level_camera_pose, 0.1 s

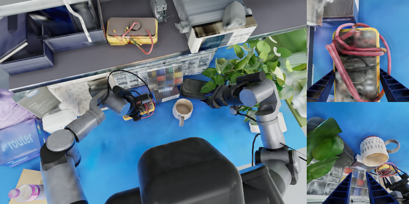R 244 854 383, -39 88 27, -58 -1 -82, 32. L -82 980 384, 33 90 28, 34 16 -93, 86. Camera 1021, 0 92 39, 100 0 0
R561714346461588527442499418032 L480745346533590528534516407086

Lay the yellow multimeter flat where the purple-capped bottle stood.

L479740343533590528533517407065
